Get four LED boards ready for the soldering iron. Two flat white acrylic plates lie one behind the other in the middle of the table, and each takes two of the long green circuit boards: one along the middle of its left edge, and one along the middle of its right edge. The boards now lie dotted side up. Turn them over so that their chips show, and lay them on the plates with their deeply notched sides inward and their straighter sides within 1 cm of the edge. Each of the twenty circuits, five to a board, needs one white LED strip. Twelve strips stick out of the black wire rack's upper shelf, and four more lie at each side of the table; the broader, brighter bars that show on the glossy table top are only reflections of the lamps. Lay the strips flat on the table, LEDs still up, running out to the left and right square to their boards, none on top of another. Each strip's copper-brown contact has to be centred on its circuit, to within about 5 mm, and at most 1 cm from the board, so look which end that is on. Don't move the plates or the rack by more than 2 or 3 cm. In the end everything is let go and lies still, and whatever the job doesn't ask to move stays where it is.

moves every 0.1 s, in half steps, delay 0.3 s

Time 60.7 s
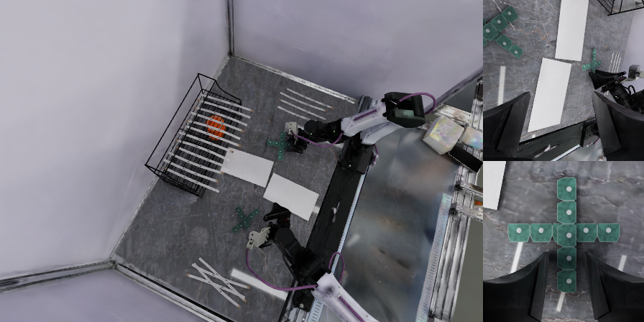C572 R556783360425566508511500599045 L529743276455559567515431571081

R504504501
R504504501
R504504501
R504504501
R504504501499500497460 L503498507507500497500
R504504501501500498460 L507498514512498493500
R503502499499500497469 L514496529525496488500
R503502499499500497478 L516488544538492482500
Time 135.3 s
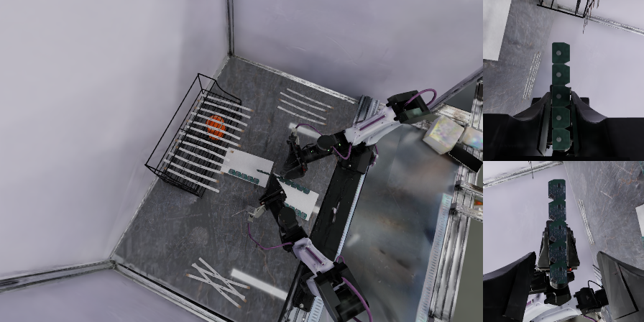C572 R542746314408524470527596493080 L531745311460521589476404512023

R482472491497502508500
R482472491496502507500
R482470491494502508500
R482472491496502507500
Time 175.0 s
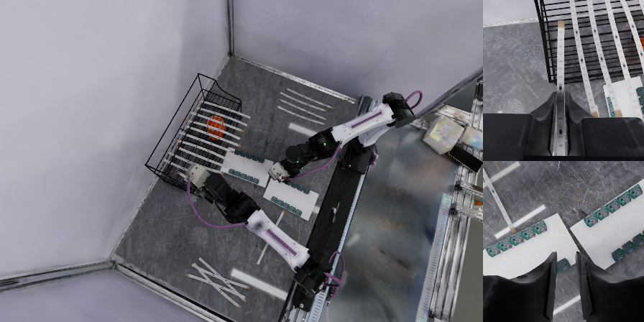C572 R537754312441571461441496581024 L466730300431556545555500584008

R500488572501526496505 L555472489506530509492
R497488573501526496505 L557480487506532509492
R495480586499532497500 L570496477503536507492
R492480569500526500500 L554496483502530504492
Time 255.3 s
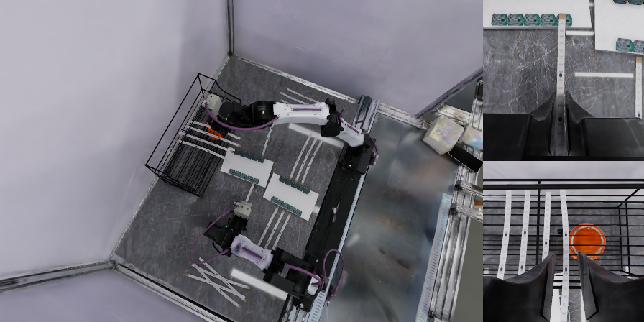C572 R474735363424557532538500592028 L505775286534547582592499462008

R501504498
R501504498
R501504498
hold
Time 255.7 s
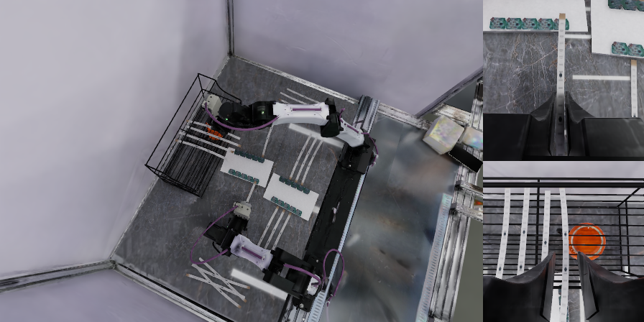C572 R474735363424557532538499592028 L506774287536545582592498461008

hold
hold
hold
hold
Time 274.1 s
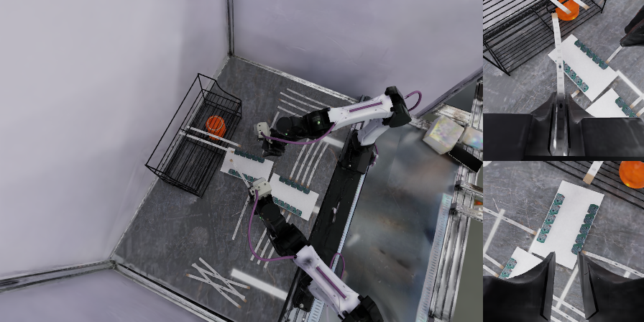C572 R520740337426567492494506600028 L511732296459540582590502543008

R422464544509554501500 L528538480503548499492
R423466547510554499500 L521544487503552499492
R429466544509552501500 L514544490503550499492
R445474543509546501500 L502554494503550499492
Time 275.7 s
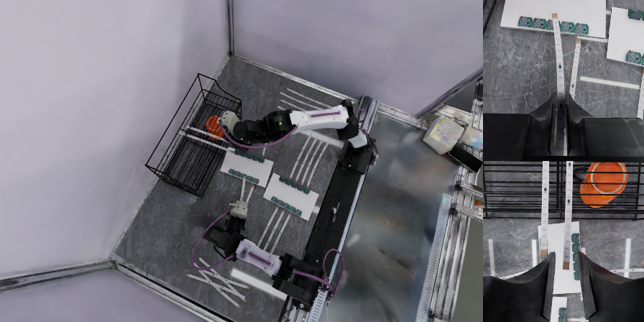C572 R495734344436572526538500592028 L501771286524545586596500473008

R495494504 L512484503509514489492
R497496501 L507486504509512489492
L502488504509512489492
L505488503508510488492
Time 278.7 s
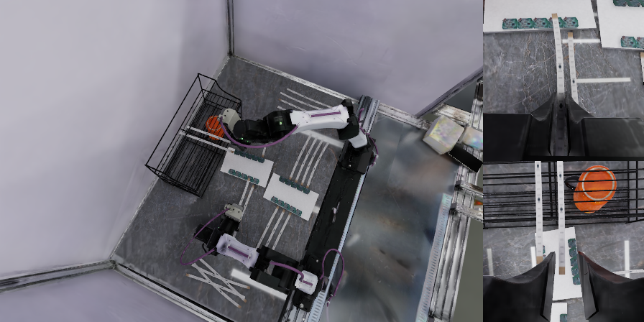C572 R494733347435570531542499591028 L499774286540540582590498457008

hold
R496512495 L494506487
R494526491 L491510474
R496536492 L491516467501500498492
R499544494 L493520464
R501538496 L500518471
R499526494 L506516484
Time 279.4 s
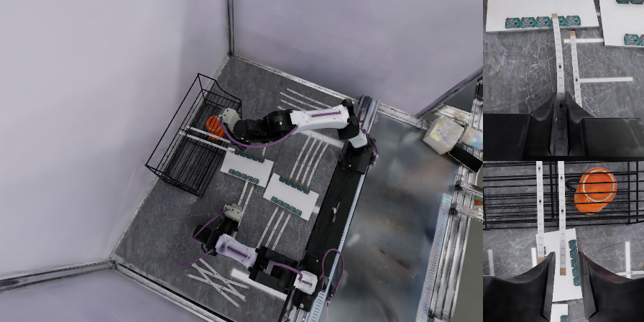C572 R494733346434569531542500591028 L498775286539540583590500457008

R499518494 L507514493
R501516496 L507514497
R501514496 L509514501
R502516497 L509514504
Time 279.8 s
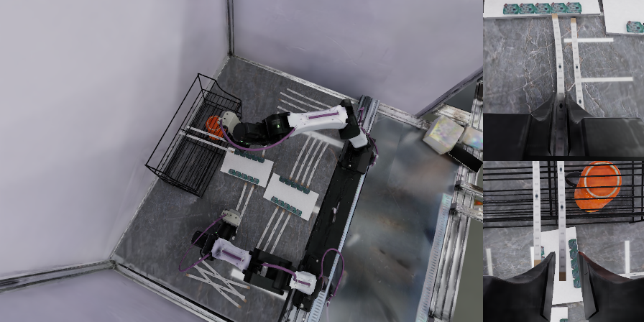C572 R494738346435569531542499591028 L497778282539540583590500457008

R502514497 L511512505
R505516496 L514512504
R505516496 L516510501
R505514496 L520510499498500492492
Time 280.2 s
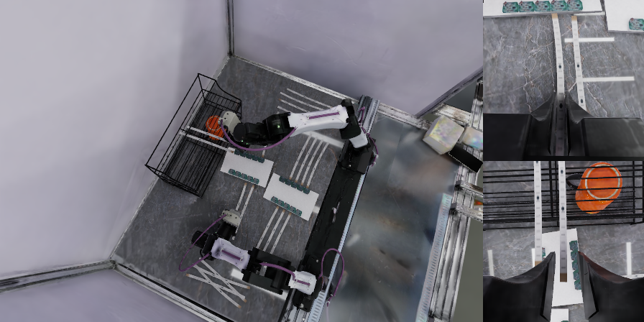C572 R493738346434569531542500591028 L496779282539540583590501457008

R502508497 L523510498498500492492
R499504497 L524510499498500492492
L524510499497500491492
L523508498498500492492
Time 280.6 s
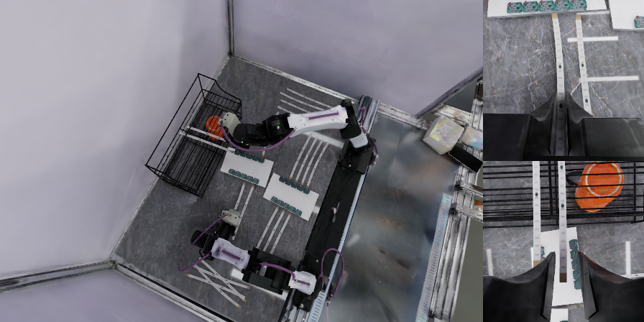C572 R494739346435569531542499591028 L495780283538540583590503458008

L512500501
L506498499
L500496500
L500496500
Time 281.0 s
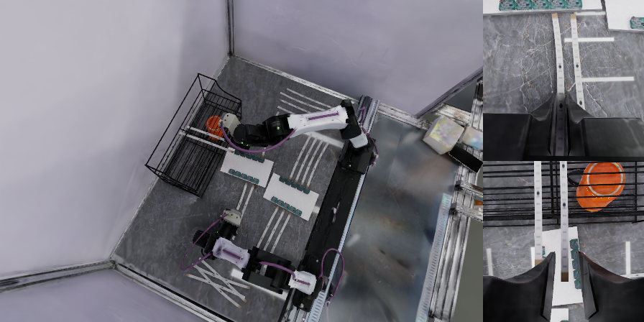C572 R494739346435569531542499591028 L497781283539540583590500457008

L500496500
L500496500
L499494502
L499494502
L499494502
L499496502
L497496501
L499496502
L501496503
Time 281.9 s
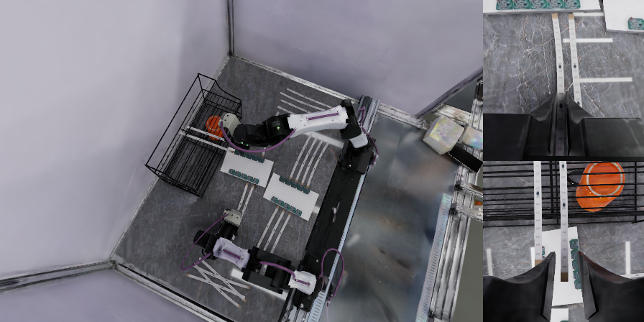C572 R494739346435569531542499591028 L498781282539540583591499458008

L501498506
L503498507
L503496507
L501494506
L499492504
L499492504
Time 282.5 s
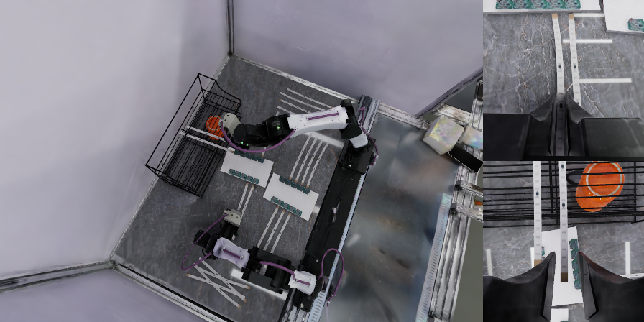C572 R494739346435569531542499591028 L498782283539539583591498458008

L499492504
L498492503
L498494503
L497496501
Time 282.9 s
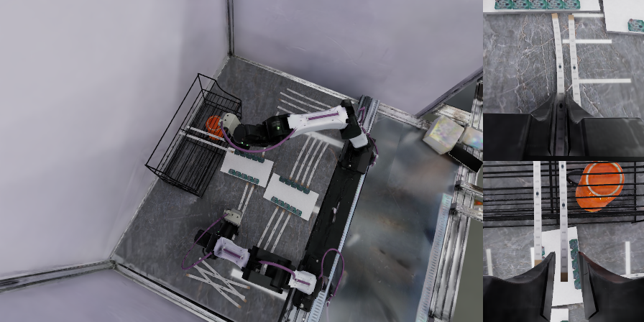C572 R494739346435569531542499591028 L499782283539539583591498458008

hold
hold
hold
R500502500500498500472
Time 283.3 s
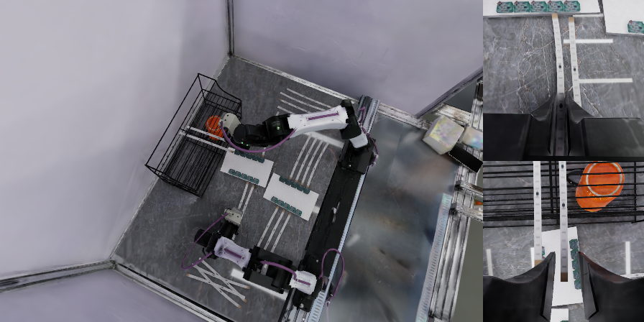C572 R494739346435569531542499591028 L499781283539539583591499458008

R500502500500498500472
R500500500500498500482
R500500500500500500493
R500502500500500500493
R500502500500498500493
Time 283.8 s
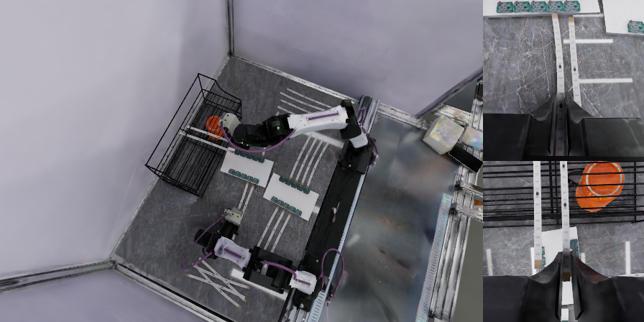C572 R494739346435569531542499591008 L499781283539539583591499458008

L500500500500502500514
L500500500500502500511
L497500501500502500509
L496500502
R503502499 L496500502
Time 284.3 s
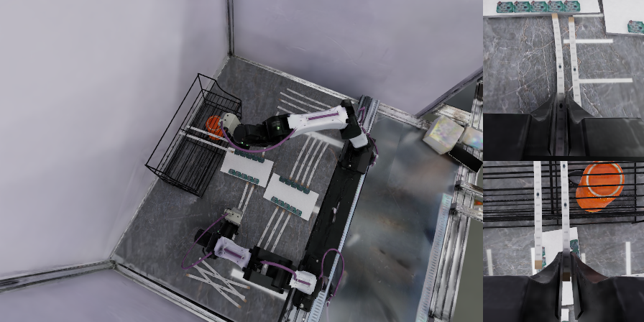C572 R494739346434569531542499591008 L499781283539539583591499458014

R502500501 L497504501
L500502500
L500500500
R509490497502500504493 L501484498
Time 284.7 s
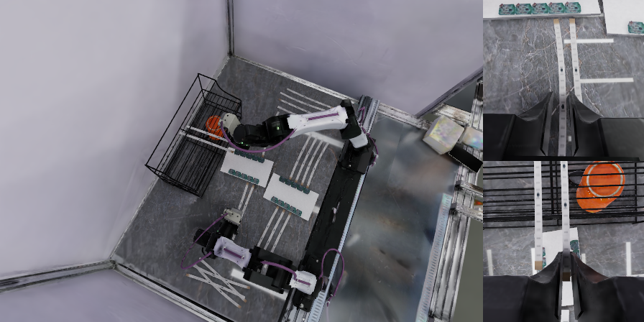C572 R493739346434569531542499591008 L498780284539539583590500457019

R516478494505500511493 L503470499
R543468490508500517493 L504452491497490498500
R569458483513500521493 L506436484496482499500
R569454483513500521493 L505436482496478499500
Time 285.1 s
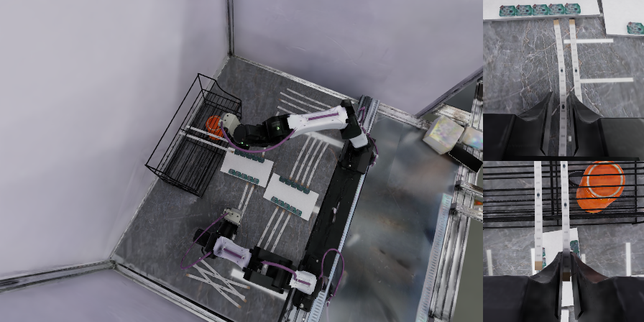C572 R493740346434568531542500591008 L498779284540539583590499457019

R568446485512502525493 L507446476494472498504
R562444491510504531493 L504466472492466494500
R573452496510506531493 L506478463489460491500
R551454496508506527493 L495488468490466493500
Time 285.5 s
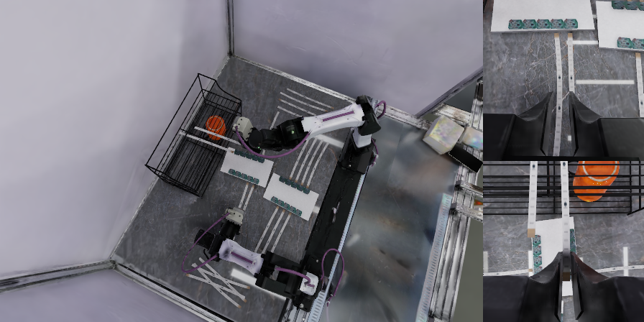C572 R505738343430564532539498592008 L499769283535540585592501461019

R546448492509504530493 L488480468489462495500
R550452493508504527493 L488480468489460495500
R566466491511502524493 L495482461487456494500
R574460487509494523493 L493468457486450496505
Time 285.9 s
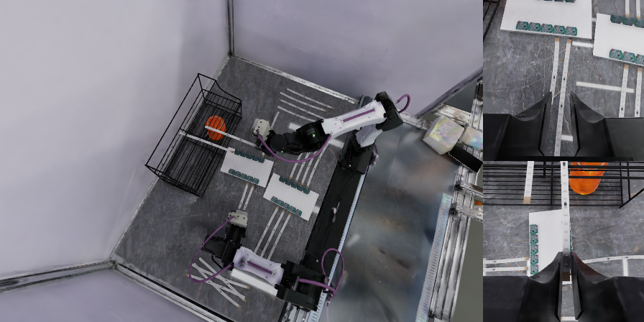C572 R516735341424556533539498592008 L502763280525540588596498474022

R573458484508490524493 L488462453486446496505
R554464491507490519493 L486474459487452494500
R551472486506482516493 L483474460487448494500
R549478480507474512493 L483474460487442491500
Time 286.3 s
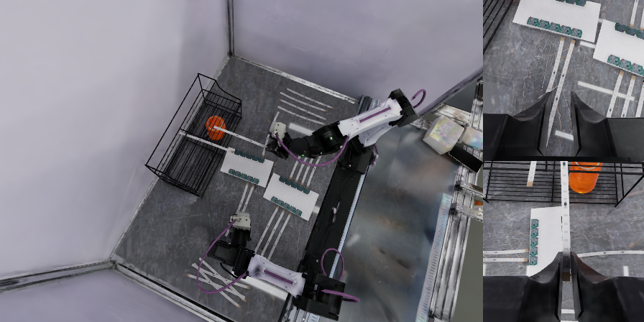C572 R528733338418548532535498594008 L504757276511543590599496490025

R559490472506462506493 L478470468485434490500
R559488462503450502493 L467458481486430493500
R553488456502444501493 L447458503486428493505
R553496449503440499493 L438462521487426491505
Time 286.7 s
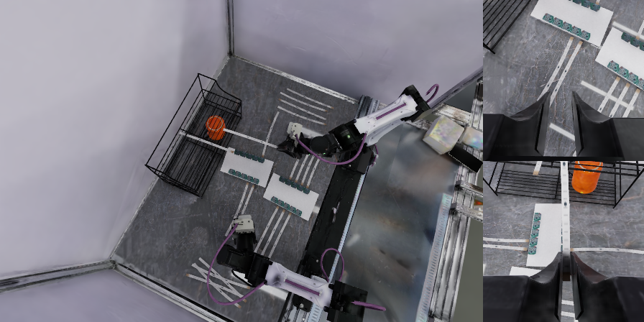C572 R538730337413542525526497597008 L504749271493547588599495510026

R550510447503442495493 L420456538489428495500
R546520446504444493493 L407446546490428501500
R537522452504454493493 L408458540494436501500
R533532450504456491493 L415470544494438501500
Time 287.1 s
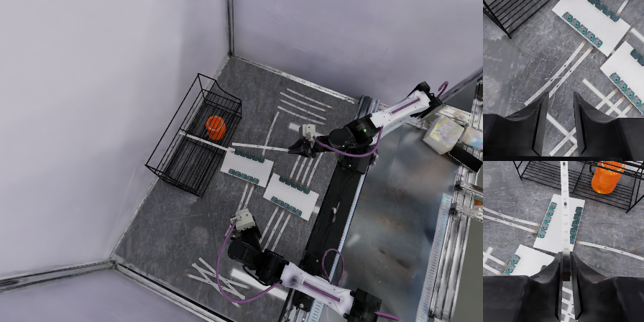C572 R547728333408540503502497600008 L503742273474554580593493535030

R532536445504456491493 L424476548494440501500
R528532447503458492493 L432474551496446502500
R529536442503458492493 L440476561498448503500
R525536437502458494493 L444480561498448503500
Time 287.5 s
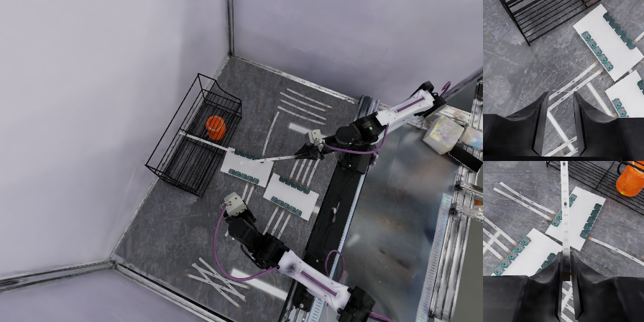C572 R553731327411542484481496598008 L495736282459558570584494554031

R525536435502460494493 L449484565498452503500
R520540431501460496493 L455488571498456506500
R513542430499460497493 L459492571498456506500
R508548426501460496493 L463492576500458507500
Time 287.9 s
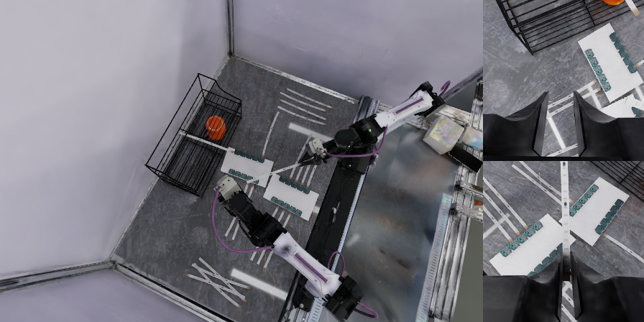C572 R557737321417547470464495593008 L491733294450561561575495566031

R504534440499470497493 L466492554503464507500
R501532438498470499493 L467494553503464507500
R501534433497470501493 L468494555503462507500
R502548425498466499493 L467490579502462508500
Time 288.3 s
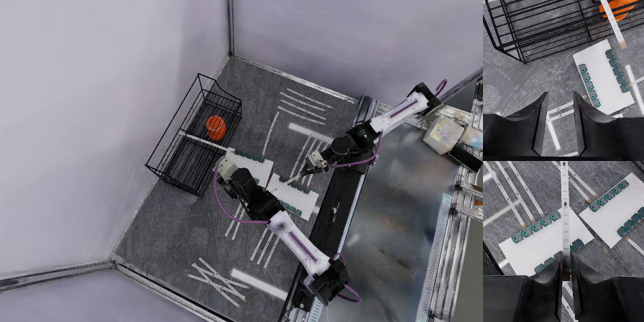C572 R560746313425551457448495585008 L490732308445563554568497573031

R502540436498472499493 L474496567502468508500
R500538435497470498493 L478504562501468506500
R496536430496470499493 L474504557498464506500
R498548420497466498493 L468494573502462508500
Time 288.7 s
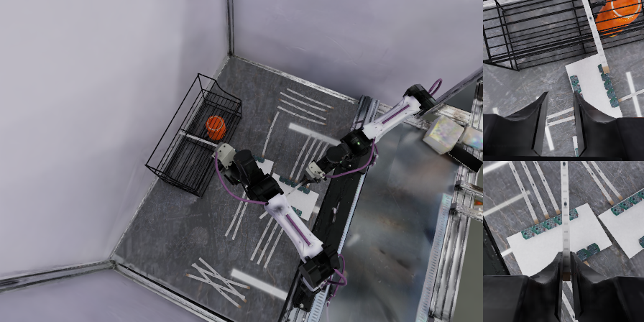C572 R562753305433554449437496578008 L489731319440564549562498578031

R502540432497470498493 L475500558502468508500
R501536433496470499493 L482510538498470506500
R500528435494472501493 L479510517497472505500
R500532432494472501493 L471498519500472507500
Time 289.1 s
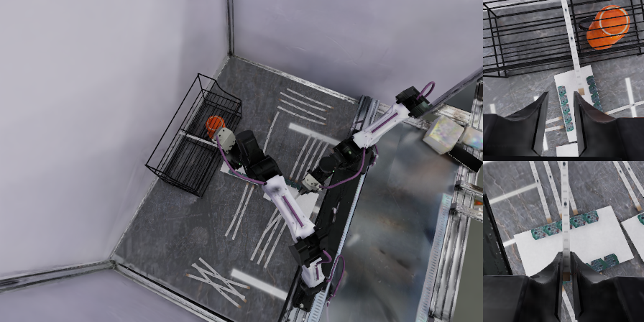C572 R562762297443558442428498569008 L489731332437564544556499583031

R502530436496474499493 L473502518502476508500
R496514442493476503493 L478508514500478507500
R491496453492482504493 L482510505500480507500
R488490456491484506493 L480506501500480507500
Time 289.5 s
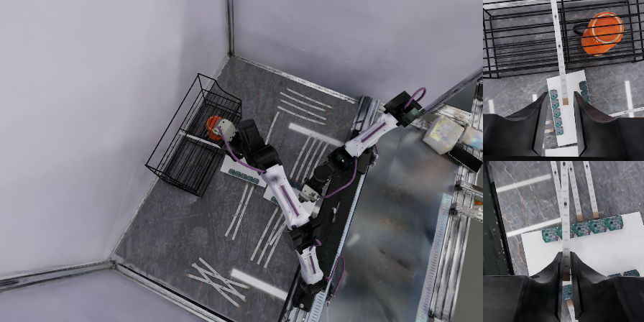C572 R563770291452561437420499561008 L489731337435565540552499585031

R487486455491486506493 L479504496502482508500
R487488455491486506493 L477500499503482509500
R488492456492486504493 L476502501502484511500
R488492456492488504493 L476502501502484511500
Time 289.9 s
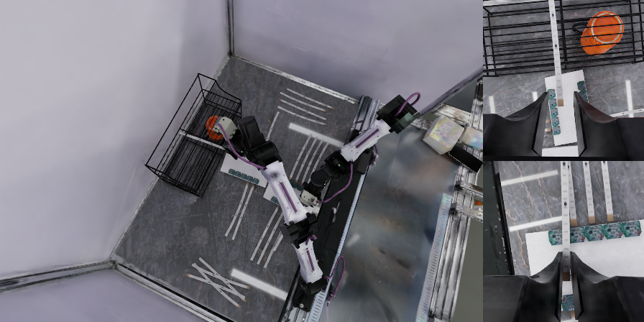C572 R564774288456561434417500555008 L489732339435566538550500586031

R488492456493488503493 L477502502503486509500
R490492457493488503493 L481500504503490509500
R488488463493490503493 L485494504504492508500
R490484469492492504493 L491494503504496505500
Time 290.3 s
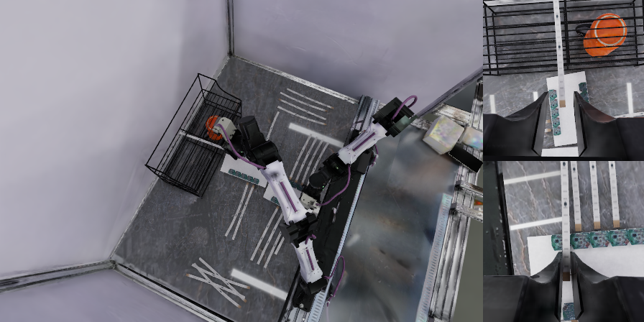C572 R564776285459561433415500552008 L488732338433565535547501588031

R490482472492492504493 L496498502
R490480472492492504493
R492482473493494503493 L503504499
R491484474493494503493 L503506499
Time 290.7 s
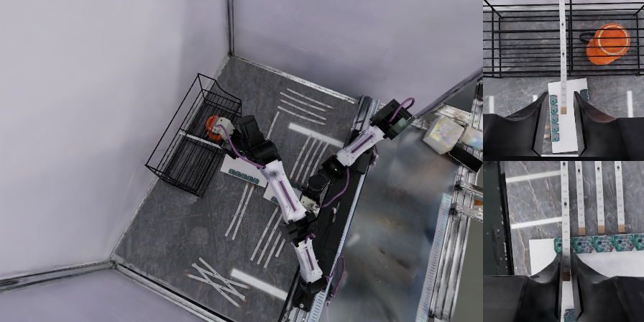C572 R564777284460561432414501551008 L486732338429562533543501590031

R491486477493494503493 L503506499
R496492485 L503506499
R499498494 L503506499
L503506499
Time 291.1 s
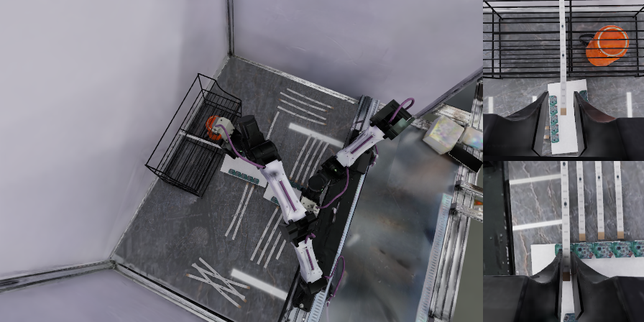C572 R563776282461560430413500549008 L486731339429562534543501590031

L503504499
L503504499
L503504499
hold
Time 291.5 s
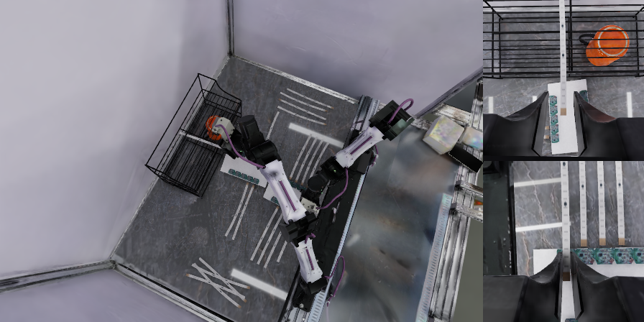C572 R563775280462558428412501547008 L486732339429562533543501590031

hold
L502494501
L502494501
R493500493 L504506505
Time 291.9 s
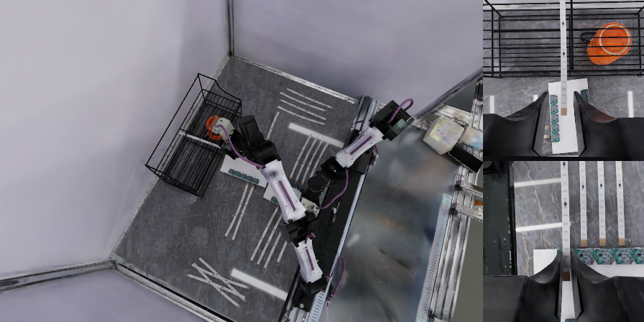C572 R563775280462558428412501547008 L486733338429563533543502590031

R488502485501502498493 L506516509
R479504467504502498493 L507526507
R475508454505504496493 L506524506502502501500
R483510464505504496493 L502500504507502504500
R486516474506506494493 L498474503513500506500
R490522486507508493493 L495454504516500508500
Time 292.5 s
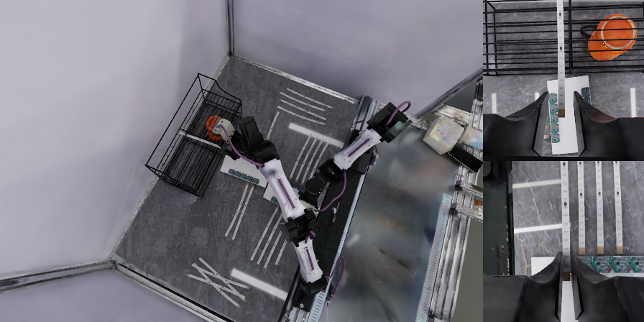C572 R560775276462558427411500546008 L487740339431565531544504590031

R488520485507508493493 L493446503516500508500
R493524488507508493493 L494450501514500507500
R498526496507508493493 L496456499513500506500
R502524501504508493493 L497460498508500506500
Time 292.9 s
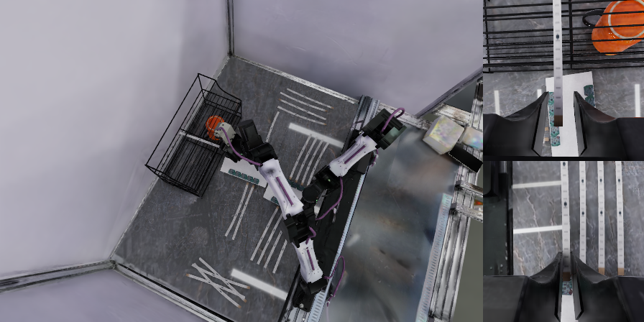C572 R557775270463558427411500545008 L488746339432566530545505589031

R503524507504508493493 L497458498508500506500
R503522507503508495493 L495452497508500506500
R503518507502508497493 L495452497508500506500
R505518511502506497493 L495454497508500506500
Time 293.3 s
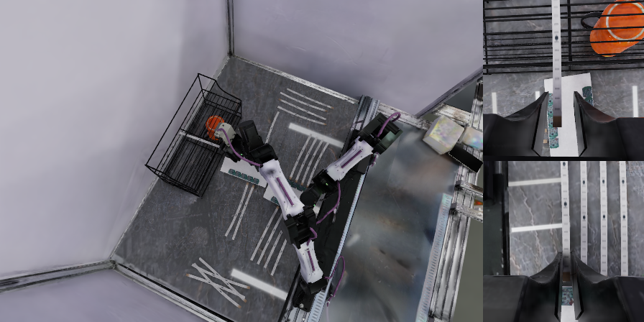C572 R556778268464560429411500545008 L488746339431566532545504589031

R507516514502506497493 L497454498508500506500
R509516516502506497493 L497456498508500506500
R511516519502506497493 L497464498507500504500
R511518519503506495493 L497480498
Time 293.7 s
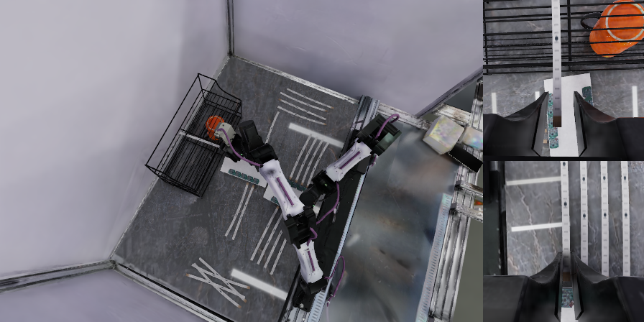C572 R556779268463560429411500546008 L488746339431565532545503589031

R513520521503506495493 L497500498
R511518519503506495493 L497514498
R511518519503506495493 L497516498
R508514517503506495493 L498516499
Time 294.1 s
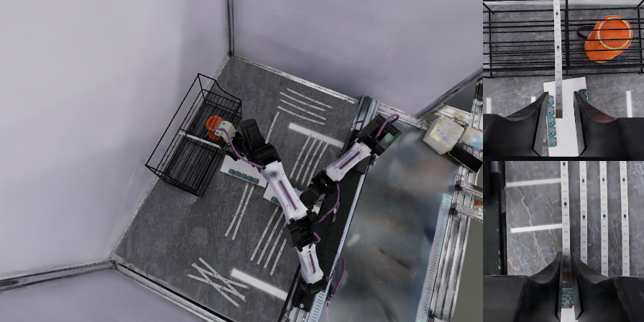C572 R555779268463559429411500546008 L488739340430562535545500589031

R503504509502506497493 L498516499
R499498504 L500514500
L500514500
L500514500
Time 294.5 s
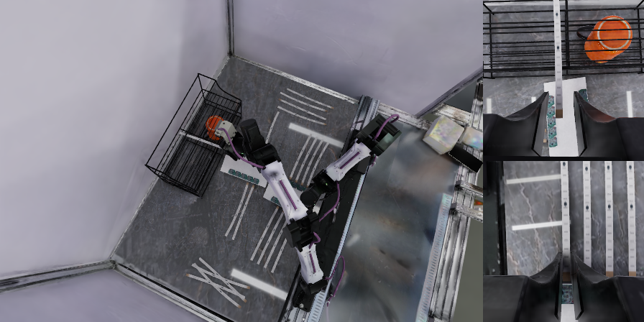C572 R557782270463561430412501547008 L488739340430562535545500589031

L498514499
L500514500
L500514500
L500514500
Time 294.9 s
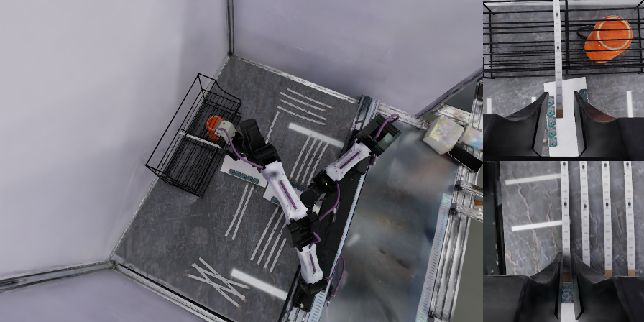C572 R557782270462561431412501548008 L488739340430562535545500589031

L500512500
L500510500
L501504498
hold
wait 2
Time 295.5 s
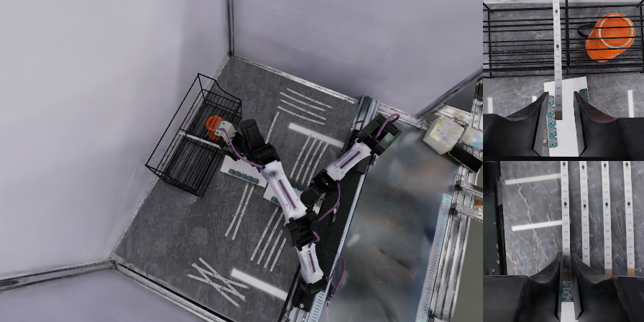C572 R557781271462561431413501548008 L487740340430562535545501589031

R498500499499500502517
R500500500499500502517
R498500499499500502515
R497498498
R495496497 L500496500
R495496497 L500496500
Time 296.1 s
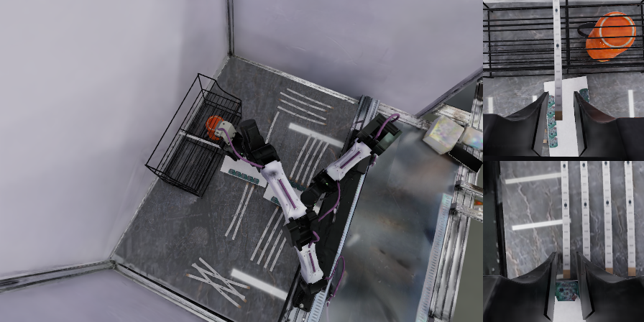C572 R557782271463562431413501548023 L488741340430563534545501589031

R496496495 L500496500
R498496496 L500496500500500500469
R498494499 L500496500502500501469
R498482499 L500496500502500501480
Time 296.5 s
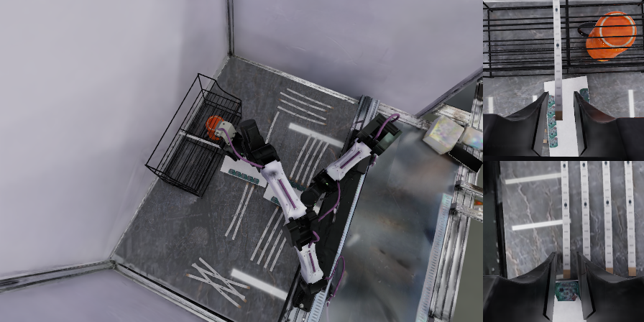C572 R557782271462561431413501548024 L488741340430563534545501589031

R500468500 L500494500502500501492
R503452521501506498500 L500494500502500501492
R506442545502514497500 L500494500502500501492
R510452572504522493500 L504486498504500505492
